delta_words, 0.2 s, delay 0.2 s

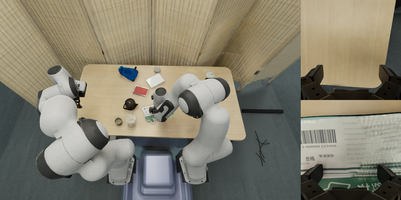R 49 1165 510, -1 100 2, 98 1 20, 85. L -472 916 483, 0 100 0, 3 0 -100, 85. Camera 1173, -1 88 47, 100 1 0

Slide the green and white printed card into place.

R right 9 up 1 near 25 tipnear 1 tipright 1 close 1 L right 0 tipaway 0
